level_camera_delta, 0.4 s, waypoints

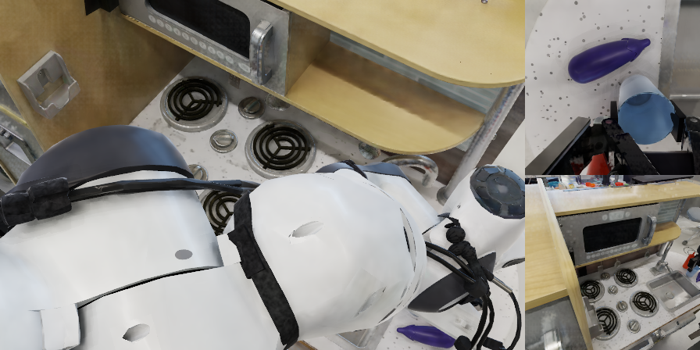R 256 861 293, 0 100 0, -83 0 55, 48. Camera 911, 0 86 51, 100 0 0

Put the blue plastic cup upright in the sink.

R492479500500501500460
